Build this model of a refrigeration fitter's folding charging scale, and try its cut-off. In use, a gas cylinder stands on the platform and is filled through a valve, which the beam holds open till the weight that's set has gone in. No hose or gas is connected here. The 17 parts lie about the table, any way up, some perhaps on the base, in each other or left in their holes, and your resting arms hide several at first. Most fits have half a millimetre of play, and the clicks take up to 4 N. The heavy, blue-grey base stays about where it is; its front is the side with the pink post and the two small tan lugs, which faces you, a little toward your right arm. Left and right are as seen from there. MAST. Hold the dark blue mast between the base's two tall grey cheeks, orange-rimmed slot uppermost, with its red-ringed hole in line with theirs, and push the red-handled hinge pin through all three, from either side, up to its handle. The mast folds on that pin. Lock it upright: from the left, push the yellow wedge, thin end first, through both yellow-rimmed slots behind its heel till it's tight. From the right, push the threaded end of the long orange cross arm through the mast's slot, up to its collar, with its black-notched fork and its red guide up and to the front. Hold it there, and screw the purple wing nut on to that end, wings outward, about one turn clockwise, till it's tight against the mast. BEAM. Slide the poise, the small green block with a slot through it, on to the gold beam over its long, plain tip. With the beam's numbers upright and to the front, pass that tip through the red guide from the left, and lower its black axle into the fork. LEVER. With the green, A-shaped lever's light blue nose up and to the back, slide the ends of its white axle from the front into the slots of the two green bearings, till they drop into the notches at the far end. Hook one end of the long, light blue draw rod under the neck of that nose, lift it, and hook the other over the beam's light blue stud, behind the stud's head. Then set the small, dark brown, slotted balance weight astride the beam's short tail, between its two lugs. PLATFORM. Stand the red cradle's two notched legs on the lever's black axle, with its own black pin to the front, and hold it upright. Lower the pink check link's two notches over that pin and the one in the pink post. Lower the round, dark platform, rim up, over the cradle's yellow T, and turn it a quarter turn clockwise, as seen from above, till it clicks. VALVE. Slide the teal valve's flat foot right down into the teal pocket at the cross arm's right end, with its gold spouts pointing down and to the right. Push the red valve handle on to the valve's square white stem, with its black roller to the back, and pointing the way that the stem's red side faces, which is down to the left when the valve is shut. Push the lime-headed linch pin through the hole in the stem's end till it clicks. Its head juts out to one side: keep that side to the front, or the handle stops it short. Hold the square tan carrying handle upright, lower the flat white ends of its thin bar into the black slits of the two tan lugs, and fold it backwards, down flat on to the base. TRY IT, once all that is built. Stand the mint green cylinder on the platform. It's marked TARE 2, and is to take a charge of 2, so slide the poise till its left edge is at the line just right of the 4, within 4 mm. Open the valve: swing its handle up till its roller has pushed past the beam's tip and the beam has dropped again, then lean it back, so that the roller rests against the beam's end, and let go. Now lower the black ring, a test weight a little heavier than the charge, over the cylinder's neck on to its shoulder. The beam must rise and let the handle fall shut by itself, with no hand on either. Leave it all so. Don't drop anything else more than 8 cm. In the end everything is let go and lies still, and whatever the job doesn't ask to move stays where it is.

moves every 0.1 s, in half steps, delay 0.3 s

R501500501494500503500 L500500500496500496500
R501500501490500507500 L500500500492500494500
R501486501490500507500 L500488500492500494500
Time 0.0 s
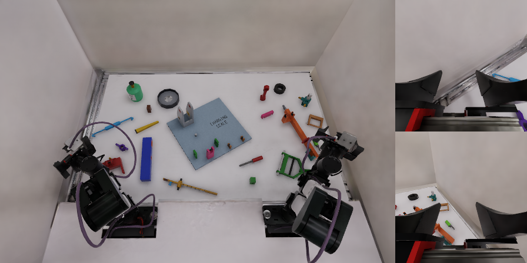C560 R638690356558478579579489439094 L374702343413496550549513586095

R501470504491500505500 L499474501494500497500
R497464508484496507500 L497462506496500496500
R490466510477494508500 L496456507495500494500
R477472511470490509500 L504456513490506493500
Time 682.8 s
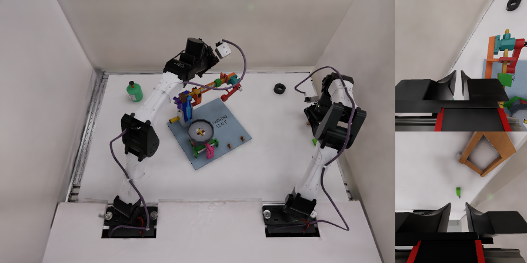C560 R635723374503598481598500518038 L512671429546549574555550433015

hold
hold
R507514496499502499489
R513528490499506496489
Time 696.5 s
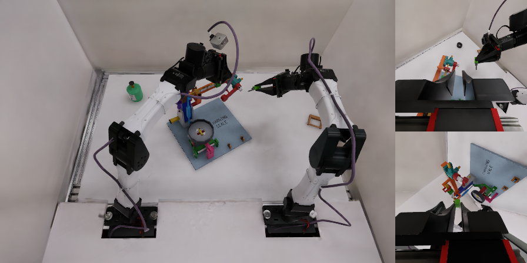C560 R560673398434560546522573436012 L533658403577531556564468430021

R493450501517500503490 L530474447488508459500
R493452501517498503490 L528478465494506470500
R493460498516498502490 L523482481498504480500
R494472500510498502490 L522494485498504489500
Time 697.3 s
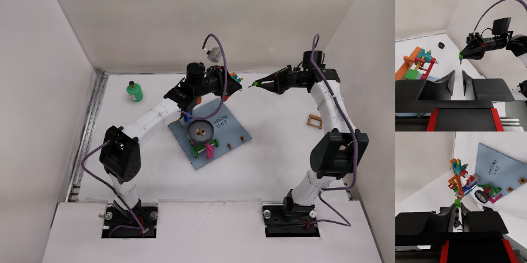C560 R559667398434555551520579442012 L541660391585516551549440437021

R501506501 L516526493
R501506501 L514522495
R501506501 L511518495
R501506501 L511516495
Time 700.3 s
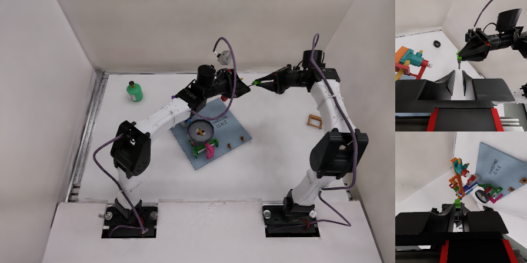C560 R558667398434555551520578441012 L550665393587516547546439436021

L512484513
L508482512
L504480510
L501480510
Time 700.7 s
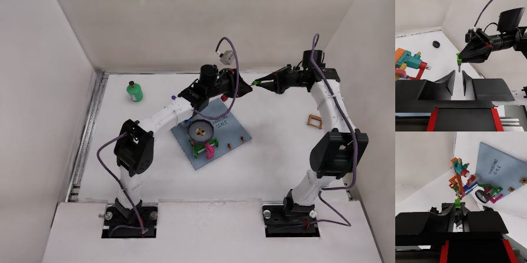C560 R558667398434555551520578441012 L552667393587516547546439436021

L498480510
L498480510
L500480508
L498484507
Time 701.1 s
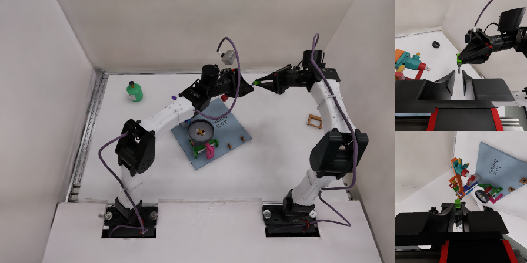C560 R558667398434555551520578441012 L553667394587516547546439436021

L498494504
L499504501
L499506499
hold
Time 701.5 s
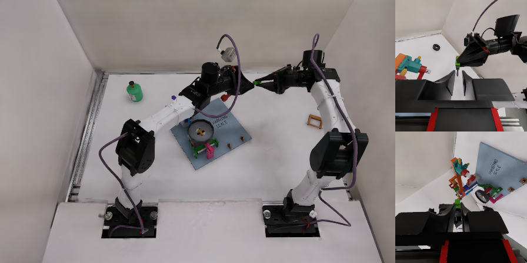C560 R558667398434555551520578441012 L553663395586514549546439435021

hold
hold
hold
L500498500500502500478
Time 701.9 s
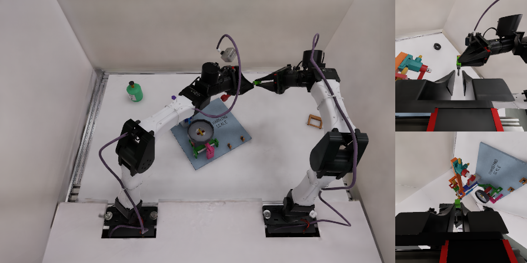C560 R558667398434555551520578441012 L552664395586515549547439436021

L500498500500500500478
L500498500500500500487
hold
hold
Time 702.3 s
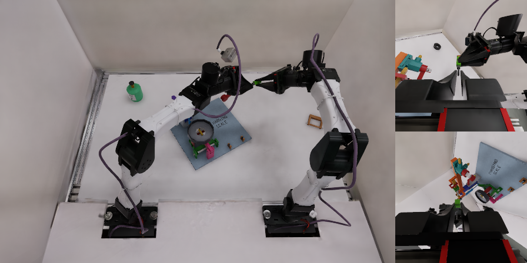C560 R558667398434555551520578441012 L552664395586516549548439436008

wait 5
R500500500500500500524
R500500500500500500524
R500502500500500500521
hold
hold
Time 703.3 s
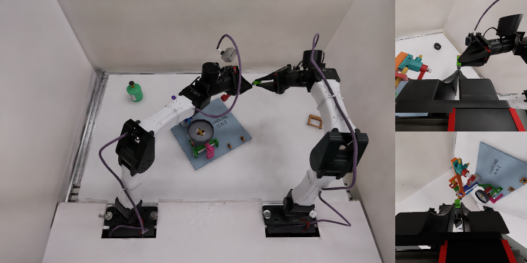C560 R558667398433555551520578441023 L552664395586516549548439437004

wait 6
R500500497498494504500 L499498501515502508496
R499500493498488507500 L496496501529504516496
R499500493498484510500 L496494501545506524496
R499500496497482511500 L496494501552506528496
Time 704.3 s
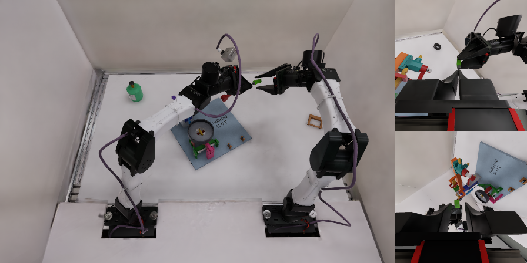C560 R558667398433555551520578441035 L552664395586516549548439436004

R499498499497482511500 L497490500556508530496
R503496497498484510500 L494486500557508531496
R503496494498484510500 L494486500558508533496
R504496493497484511500 L492486500560506534496
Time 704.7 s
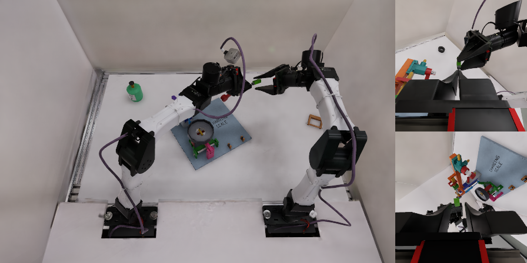C560 R557667398429553545521578441035 L553665395586516549551458425004

R503496494498484513500 L493486498560508534496
R504496496498486513500 L492484497560508534496
R504498496497486514500 L492480497560508531496
R504494496498484513500 L490478498560506531496
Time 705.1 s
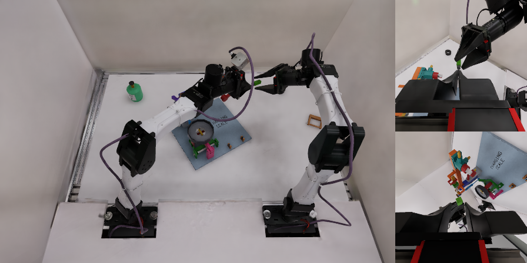C560 R557667398425551541522578442035 L553666396586516549552482416004

R504494496498484513500 L490476495561508530496
R504494493495484513500 L490476495561508530496
R506496492495484513500 L489478494561508530496
R506496492495486513500 L487474495561508530496
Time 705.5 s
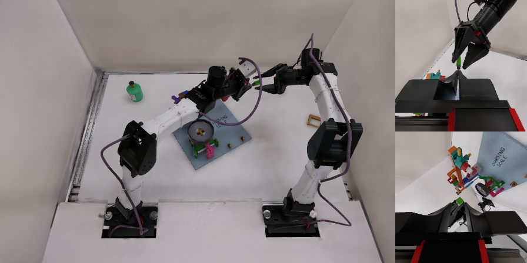C560 R557667398421549537521579442035 L554667396585517549548511413004

R506496492495486513500 L489468494563508529496
R506496492494486514500 L487460493564508527496
R504494493495486515500 L487458493564508527496
R506494492494486517500 L487458493564508527496
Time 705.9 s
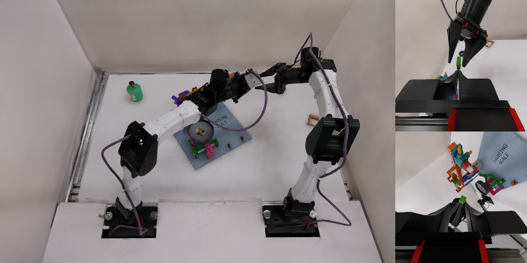C560 R557667398417546531522578442035 L554669396585519549538542418004

R507496496494488514500 L489460491557508523496
R510494502497490514500 L489466488552506520496
R508494500498494510500 L489466488536504512496
R507494496498496510500 L489464488527502505496
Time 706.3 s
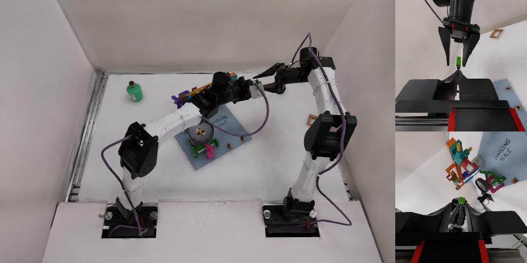C560 R556667398414544526523578442035 L554669396585519549528564428004

R509492495500496508500 L489464488517502501496
R509490495500496508500 L488464490513500499496
R509490495498498507500 L489464488510500496496
R509492497497498508500 L489464488510500496496
